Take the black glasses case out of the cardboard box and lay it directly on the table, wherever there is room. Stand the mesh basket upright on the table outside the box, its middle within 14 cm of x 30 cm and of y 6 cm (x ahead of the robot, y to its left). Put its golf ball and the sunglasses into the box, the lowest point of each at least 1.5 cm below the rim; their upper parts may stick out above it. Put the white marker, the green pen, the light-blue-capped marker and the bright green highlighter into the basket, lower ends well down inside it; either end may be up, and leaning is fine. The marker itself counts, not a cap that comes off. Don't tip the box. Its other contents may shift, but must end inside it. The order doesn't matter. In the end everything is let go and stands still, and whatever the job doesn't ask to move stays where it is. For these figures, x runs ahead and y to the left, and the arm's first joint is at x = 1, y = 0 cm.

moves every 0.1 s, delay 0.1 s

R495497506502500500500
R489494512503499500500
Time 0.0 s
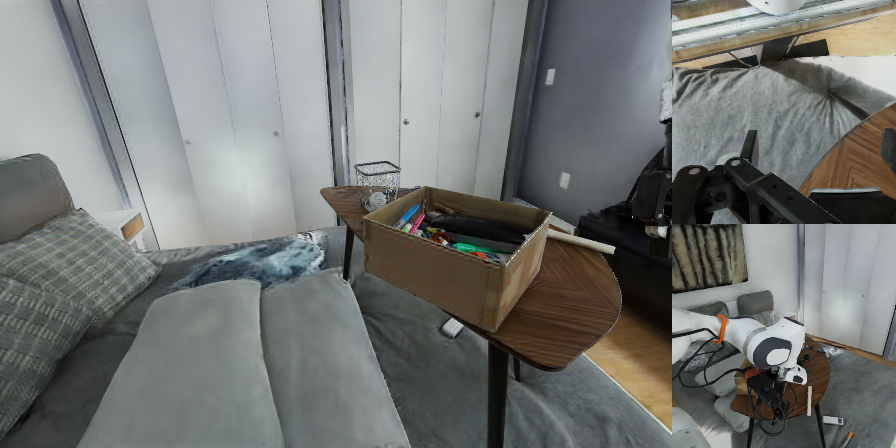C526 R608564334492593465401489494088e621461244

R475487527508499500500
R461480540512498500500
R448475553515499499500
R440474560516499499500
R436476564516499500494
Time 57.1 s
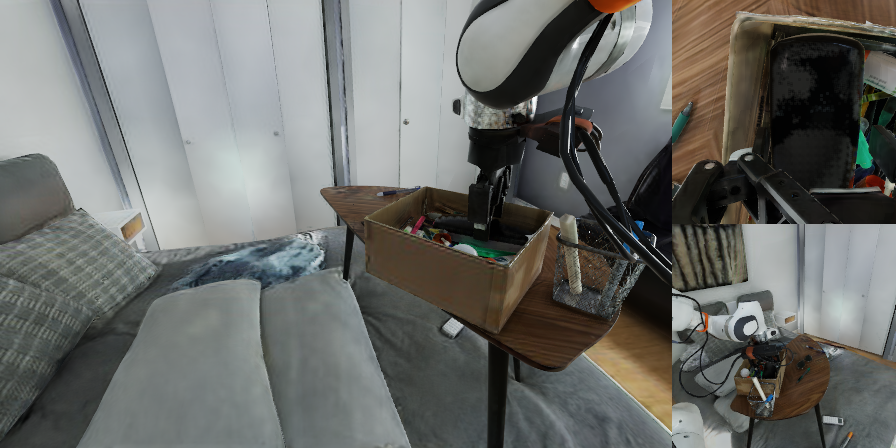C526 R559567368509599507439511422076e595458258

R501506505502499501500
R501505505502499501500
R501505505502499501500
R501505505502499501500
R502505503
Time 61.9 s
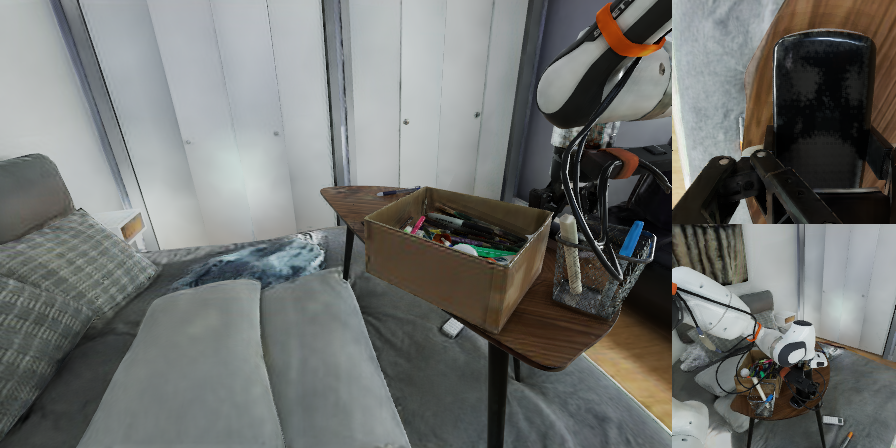C526 R601582386500600500402500481063e603456282

hold
hold
hold
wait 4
R500500500499500500516
R500500500499500500516
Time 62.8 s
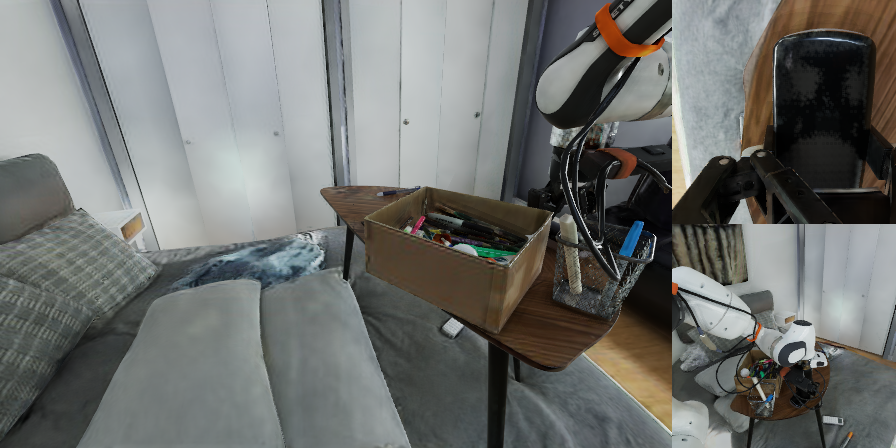C526 R601582386500600500402500482063e603456283

R500500499499500500516
R500500499499500500511
R501500498
R501500498
R501500498
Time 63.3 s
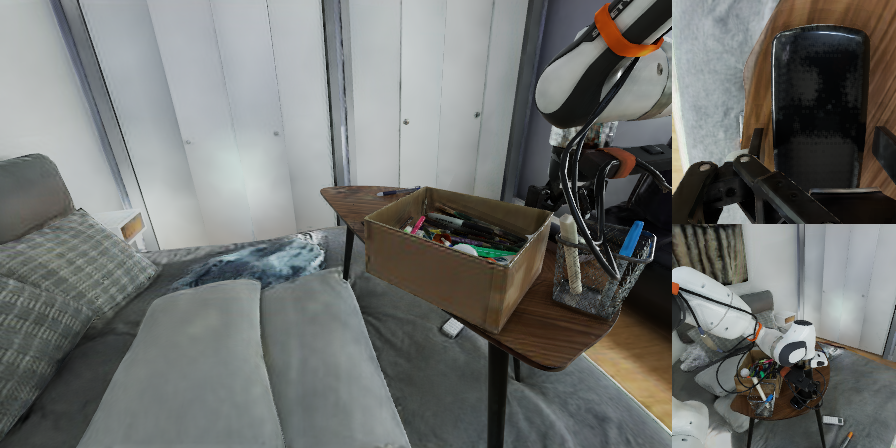C526 R601582386500600500402500481080e603456283

R500500498
R500500498
hold
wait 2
R500491500
R500483500
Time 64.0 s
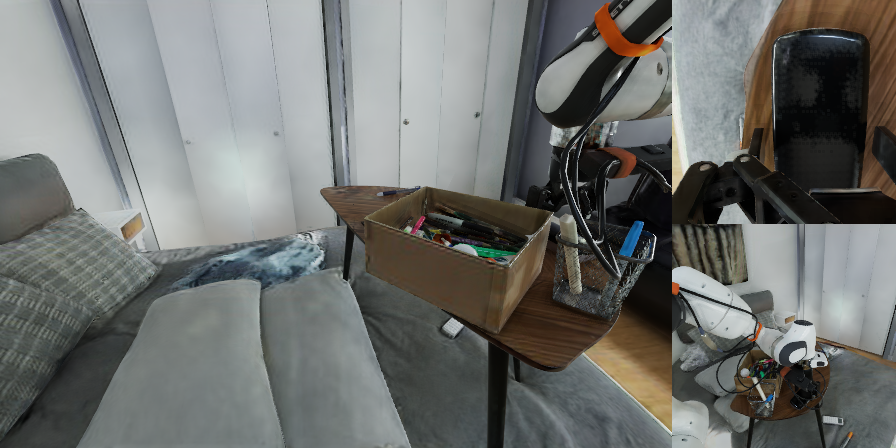C526 R601582386500600499402500481080e603456282

R494465498500496499500
R490448495499492498500
R476433489497482496500
R464424484496472495500
R450429479494464493480
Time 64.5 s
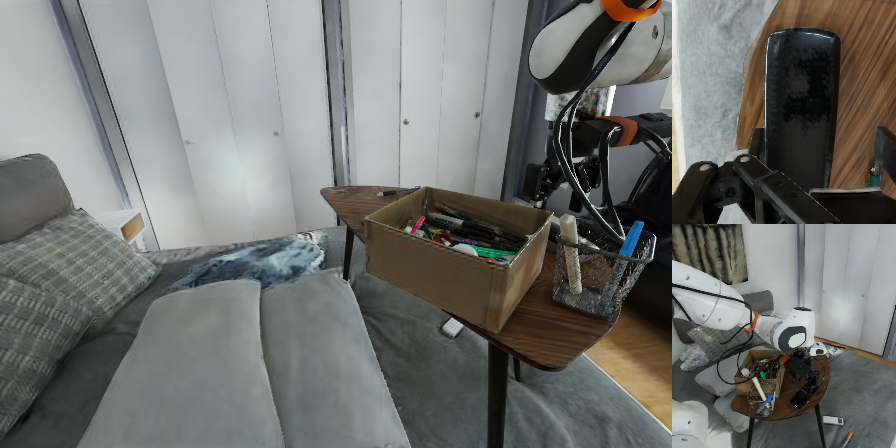C526 R596566385504600494405502470080e601456277

R442437476493460492480
R433456473492457492460
R427472472491456492470
R423491472490456492473
R420503472489456493482
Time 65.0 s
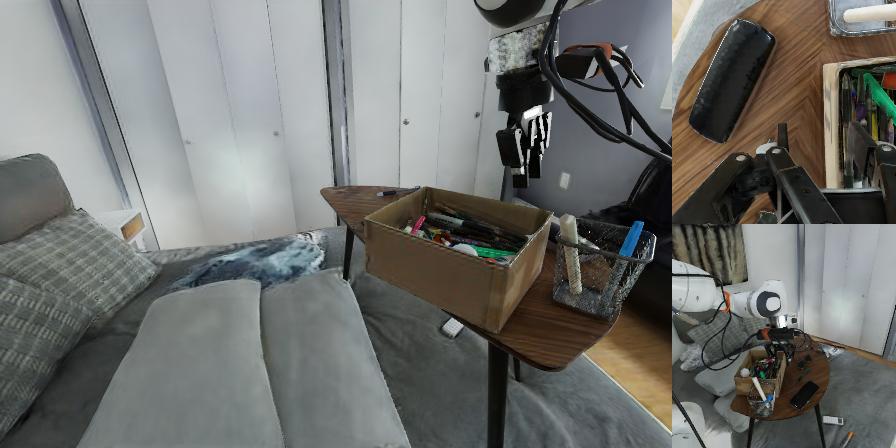C526 R571548375521597491431508428038e598456272

R423515476488458494492
R427522479487460494500
R443522486489468496500
R455519490490475498500
R472512496492484500500
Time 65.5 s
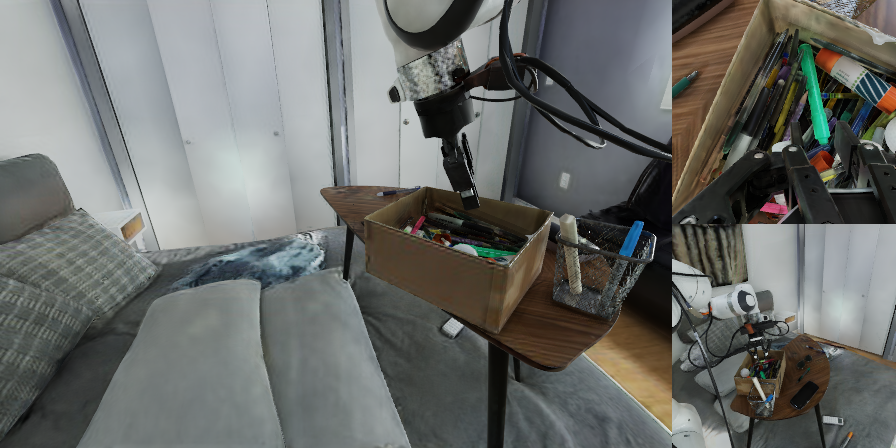C526 R547554366535593493469505405029e598456281

R484506499494490501500
R491503500496493502500
R494501499497495502500
R495500497498495501500
R496500497498496501500
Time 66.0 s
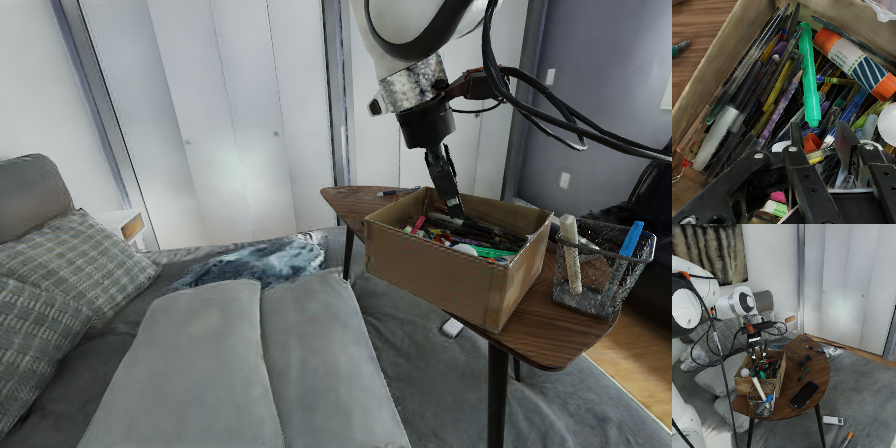C526 R544556366535593492476501403029e598457287

R497500497
hold
hold
hold
hold
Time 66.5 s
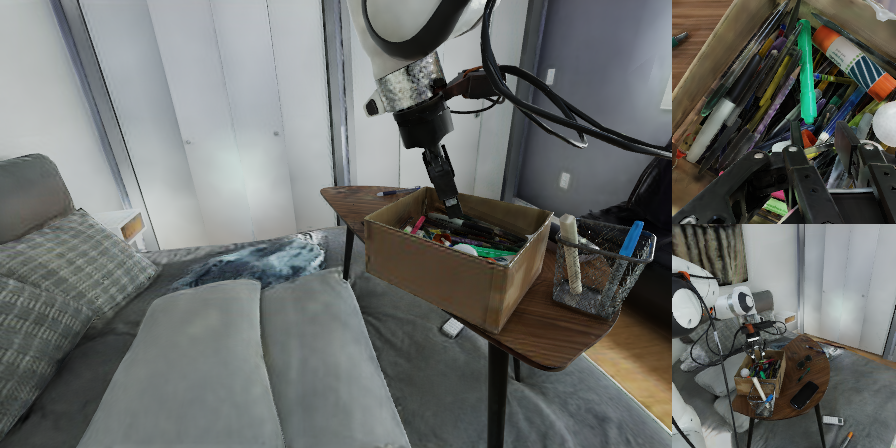C526 R543555365535593492478500402029e598457287

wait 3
R501506498
R503513497500498501500
R508527495
R513539494501496501500
R515544495501497501500
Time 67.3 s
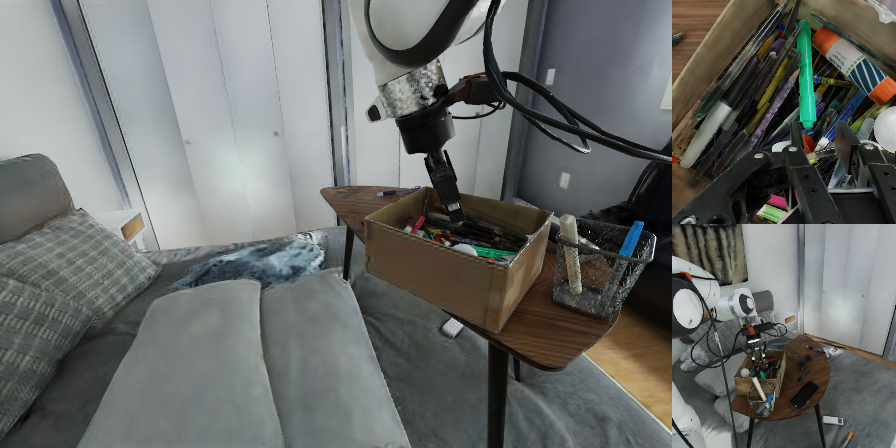C526 R545560364536593491480498402029e598457287

R515543496502497501500
R512532499502498501500
R509522501503498500500
R506513503503498500500
R503509504504498500500
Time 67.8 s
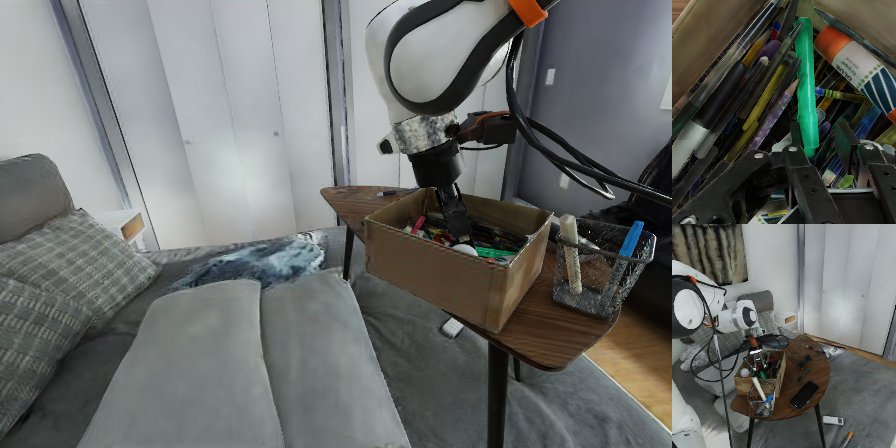C526 R549570362535593490481497402029e598457288

R502507504504498500500
R502506504503498500500
R502505504503499500500
R501505504503499500500
R502504503503499500500
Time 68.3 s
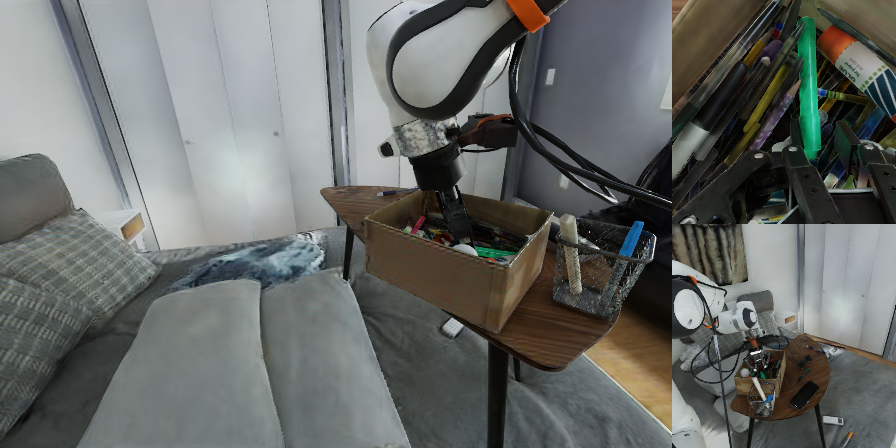C526 R549571363535593491482498402029e598457288

R501503502
R501501501502500500470
R501500500501500500470
R501500500501501500473
R502499500501501500483
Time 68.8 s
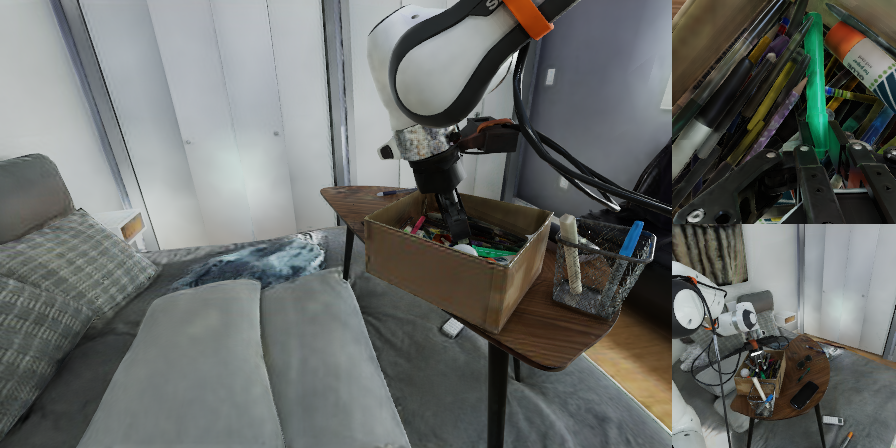C526 R549572363535593493483499401016e598457287

R502499500501501500484
R502499500501501500484
R502499500
R502499500
hold
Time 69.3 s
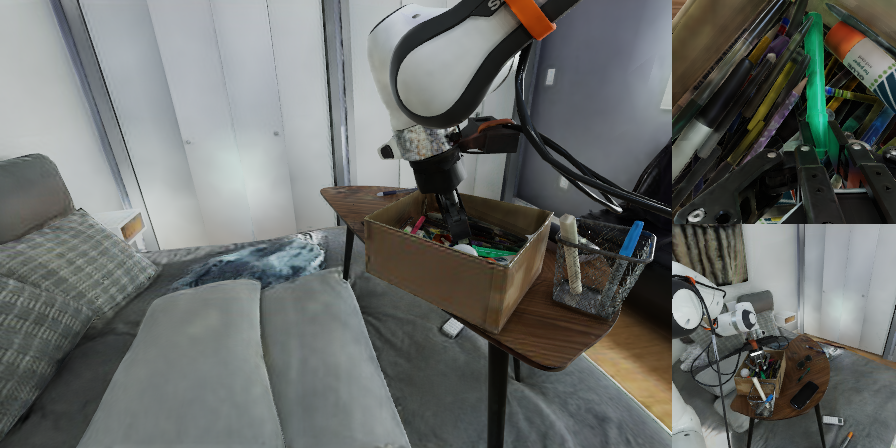C526 R549572363535593494483500402016e598457287

hold
hold
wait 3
R499496500500500504490
R497492500501500509490
R493480501503500520490
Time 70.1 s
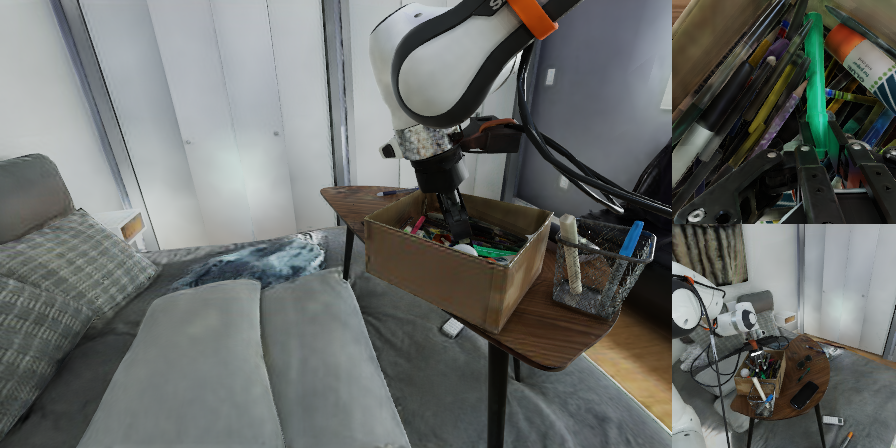C526 R549572364533594494481500402016e599457283

R488468501505498530490
R487450499508497537490
R487435498511496540490
R495422492510495534490
R502416486509494527490
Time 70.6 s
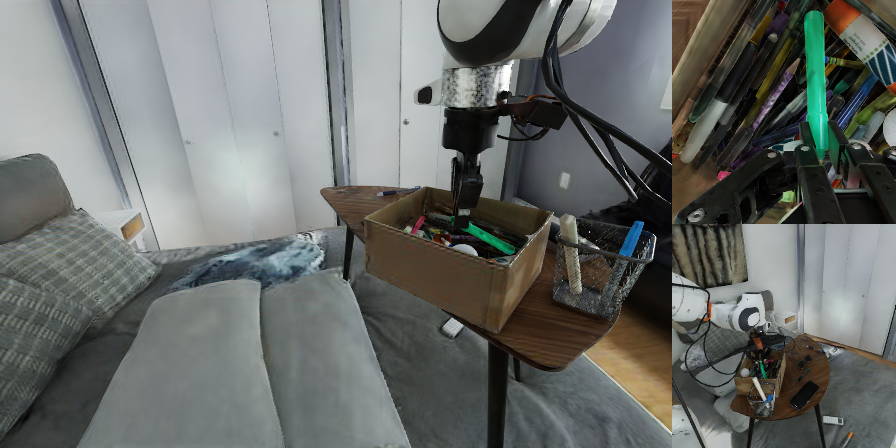C526 R546555366490600499479497402016e604457263

R511417476505491521490
R516420467501487518490
R523426460498481519490
R528430457497476522490
R534448453497473525490
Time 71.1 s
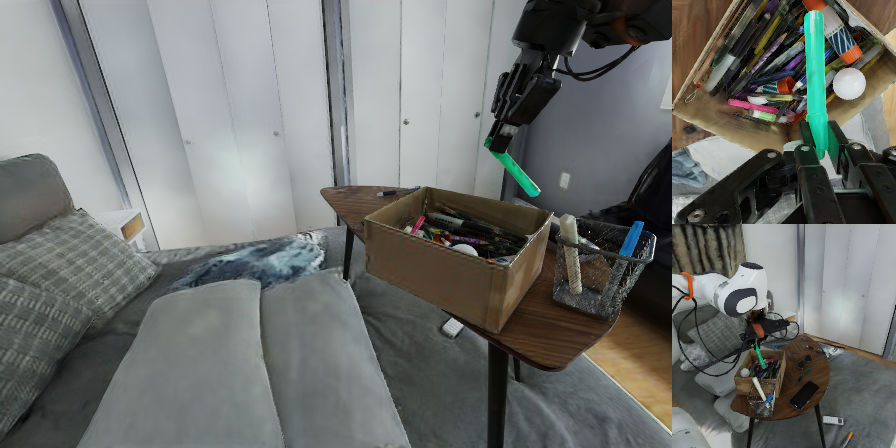C526 R555525357465594502491498400016e615462242

R539463450497472527490
R537492451498472526490
R534514453498473525490
R521525462498478520490
R511526471498483516490
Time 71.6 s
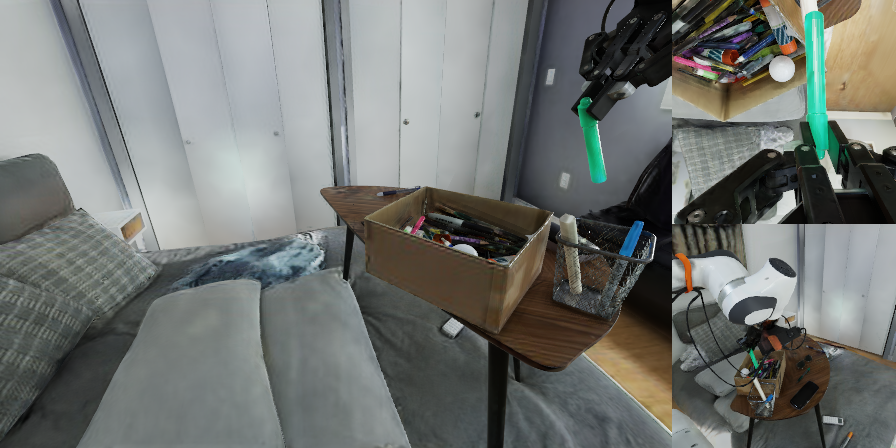C526 R573520342440579486520498402016e627467233

R501516481499488510490
R496506488499492506490
R494498493500494503490
R494494495500495502490
R495494496500496502490
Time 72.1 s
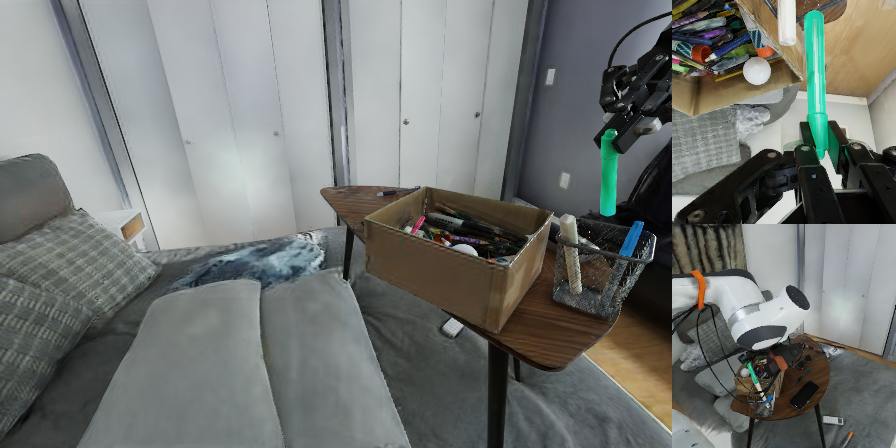C526 R574525339436575482527500404016e630469232

R495494496499496502490
R496495497499497501490
R498496499
R499497501
R500498502
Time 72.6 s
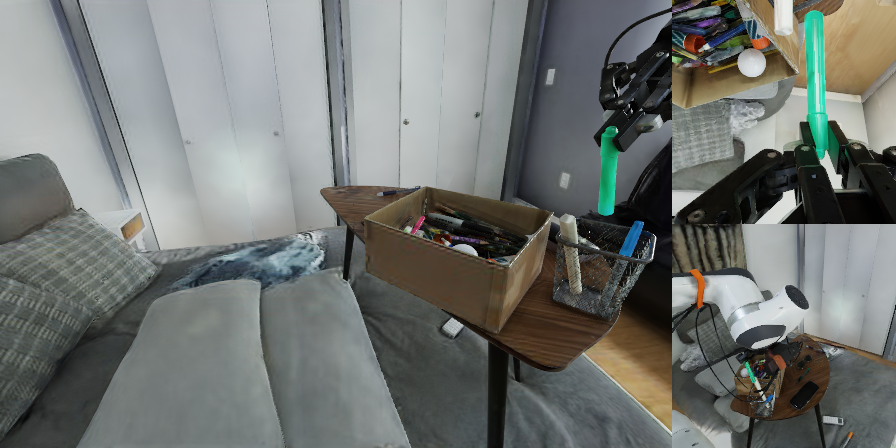C526 R573524337435573480530500405016e631469232

R500499502
R500501502
R500501502
R500502502
hold
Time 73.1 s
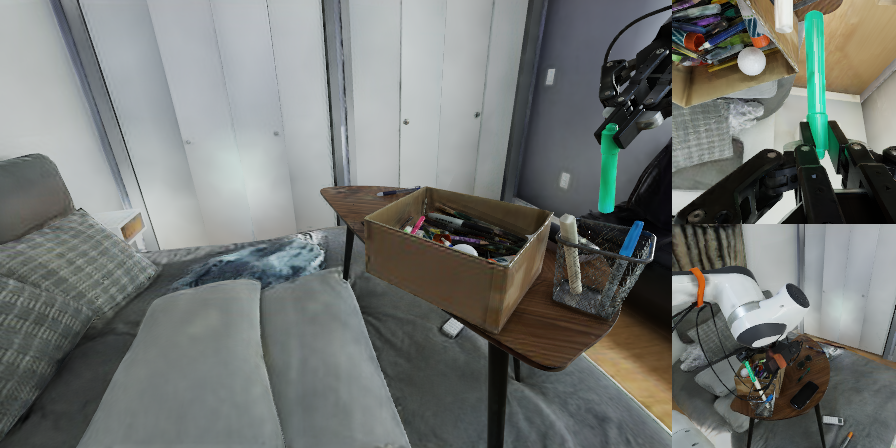C526 R573524338435573479530500405016e631468233

hold
hold
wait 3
R502506500
R503512500
R508528501
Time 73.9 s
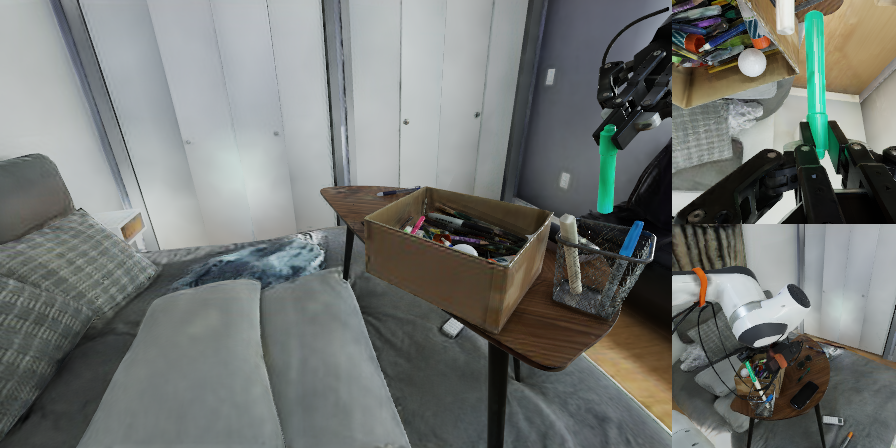C526 R573524338436573479531499405016e631468234

R512543502
R519559506
R524570507
R526571507
R525568506
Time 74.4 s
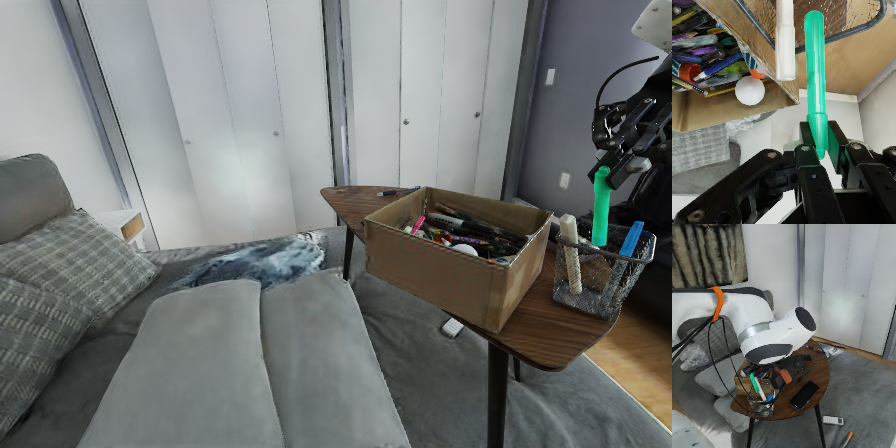C526 R577541339434572477531499405016e631466238

R522557505
R519548504502500498490
R516536503502500498490
R514528503502500497490
R512519502502501497490
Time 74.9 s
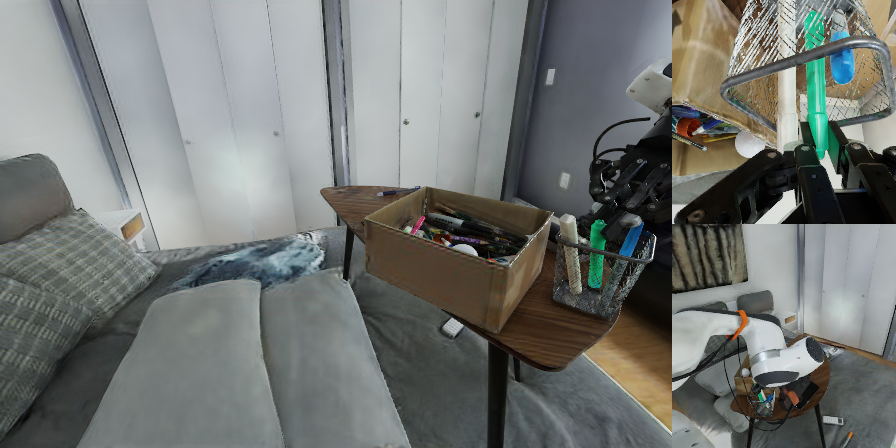C526 R581555341434571477531499405016e630463244

R510514501502501497490
R509511499502500497490
R508509499502500497490
R508509499502500498490
R508509499502501498490
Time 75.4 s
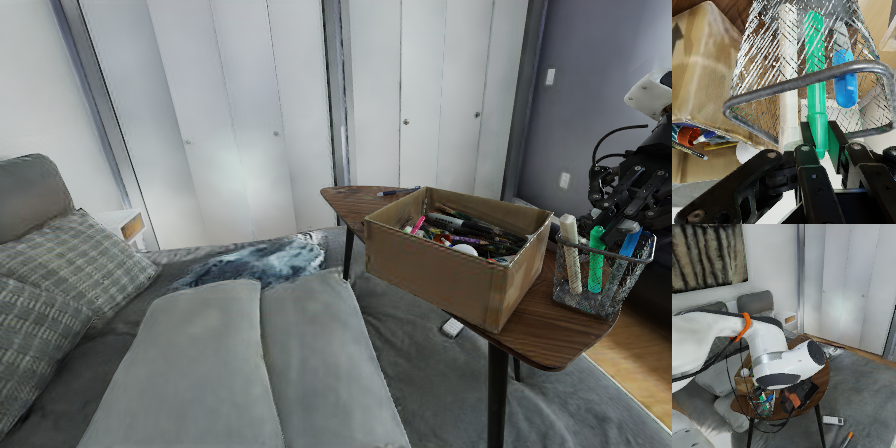C526 R582557341434572477531499405016e630462245

R506508499
R504505498
R502502498
hold
R500498499
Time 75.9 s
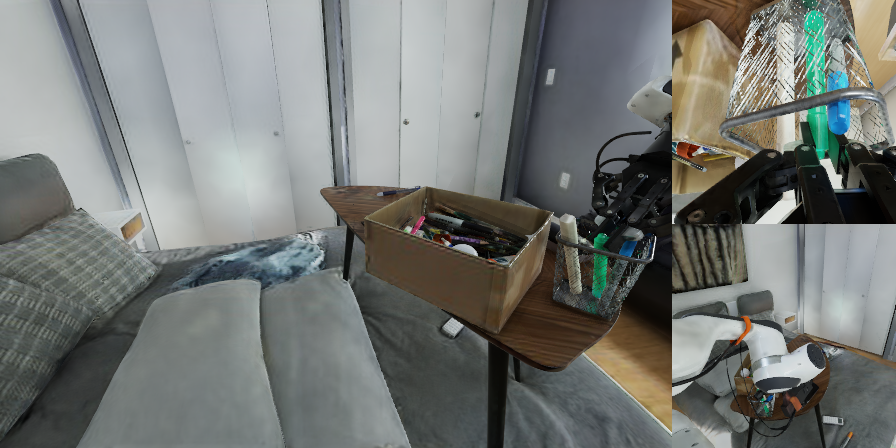C526 R584560341435573478531499405016e630462245

R500497499
R500498500
hold
hold
hold
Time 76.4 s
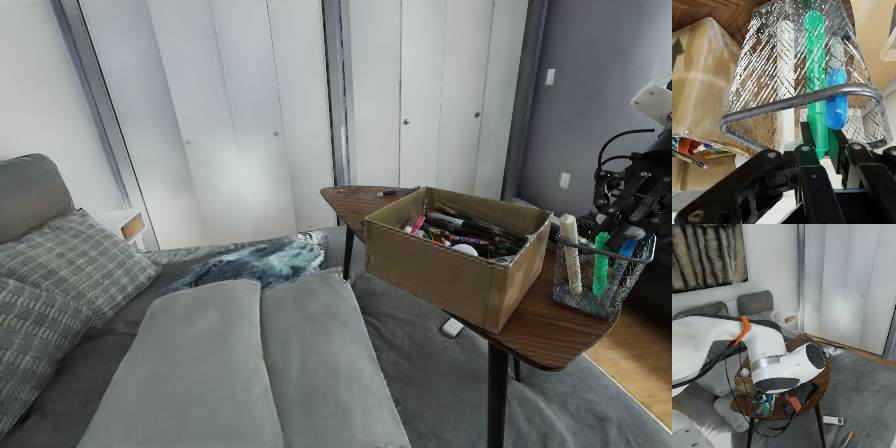C526 R584559341435573479530500405016e630463244

hold
hold
R500500500500500499517
R500500500500500499517
R499500500500500500517
R499500500500500500509
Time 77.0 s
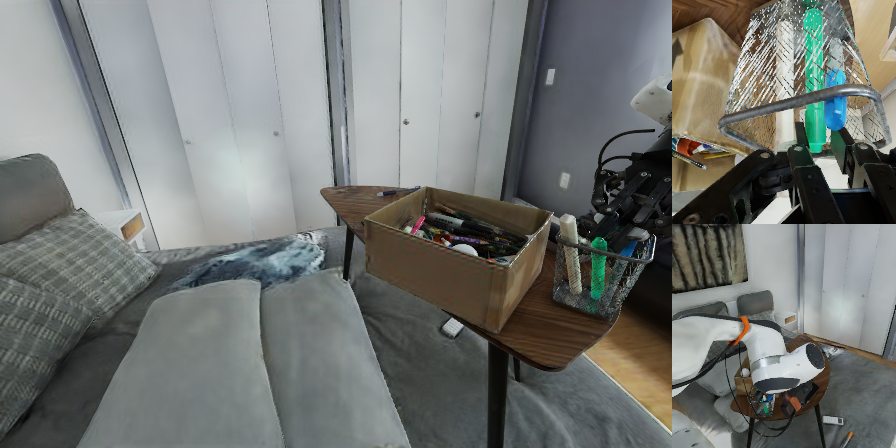C526 R584559341435573479531500405032e630463244

hold
hold
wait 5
R502495501
R505491502
R510479506
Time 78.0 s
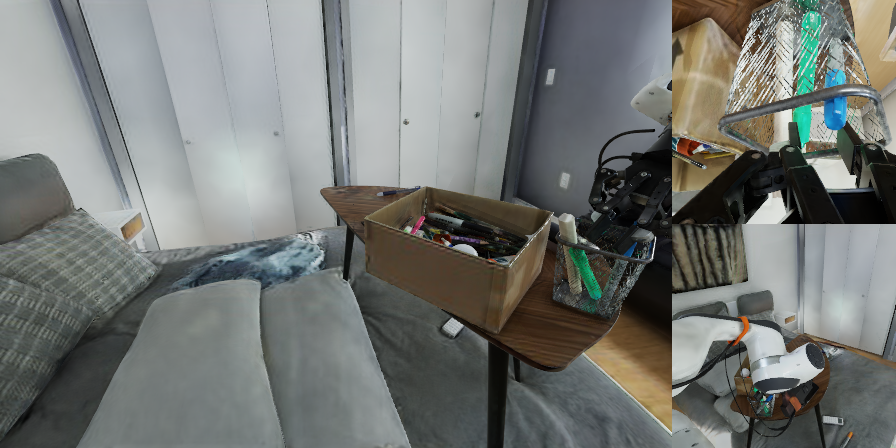C526 R584559341435573480531500405033e630463244

R516468510
R514464521
R511465531
R498479547496502499500
R486493561493503498500
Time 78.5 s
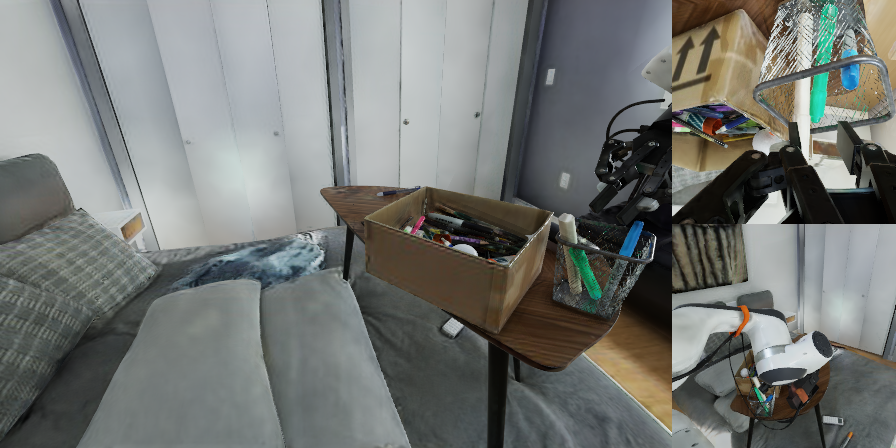C526 R588548349435575484529505404033e630462247

R473506573490512494506
R467515584488520491506
R464520587486531486514
R463521588484540482509
R462520587483547480515
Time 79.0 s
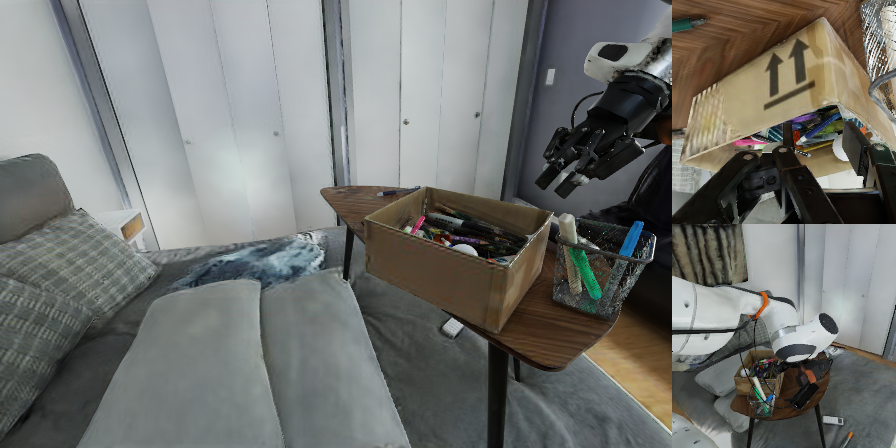C526 R579551375442582494499493400048e625456266

R462519584483550480508
R472515561487536485506
R477518559487535484500
R486516545490526488500
R485518552489531486500
